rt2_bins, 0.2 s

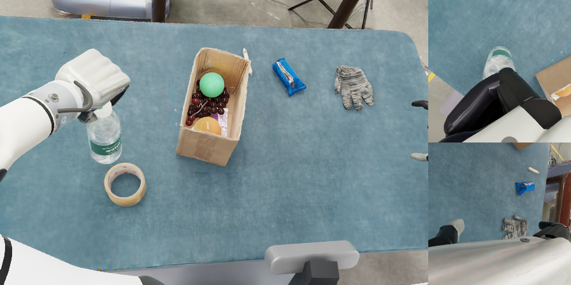R 358 -376 219, 51 41 -76, 78 15 61, 105, tips -7 72 139, -18 162 146, -16 82 75, -38 83 72, -49 78 67. L 361 281 290, 0 2 -100, 69 -73 -1, 31, tips 3 89 119, 29 116 146, 25 75 72, 42 70 77, 58 68 66. Camera 9 204 880, 43 -17 -89, -7 -99 15

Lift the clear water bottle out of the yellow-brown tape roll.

0 128 128 128 128 128 128 0 128 128 128 128 128 128 128 128 128 128 128 128 128 128 128 141 135 131 129 127 139 255 128 128 128 128 128 128 128 128 128 128 128 128 128 128 128
